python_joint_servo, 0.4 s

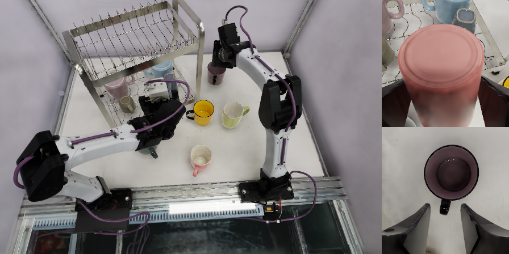R joints 16 119 104 -32 9 19, 530 -171 156, 71 4 -71, -7 -99 -12, 38. L joints -58 83 53 -4 -61 -34, 308 75 202, 96 12 -26, 14 -99 6, 76. Camera -155 -4 857, 47 -3 -88, -6 -100 0
right.servo_j([0.282, 2.079, 1.818, -0.550, 0.153, 0.326])
right.gripper.move(0.038)
left.servo_j([-1.021, 1.446, 0.922, -0.067, -1.071, -0.600])
left.gripper.move(0.076)

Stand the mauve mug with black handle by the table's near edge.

right.servo_j([0.278, 2.172, 1.916, -0.600, 0.263, 0.269])
left.servo_j([-1.013, 1.445, 0.910, -0.082, -1.117, -0.565])
left.gripper.move(0.057)
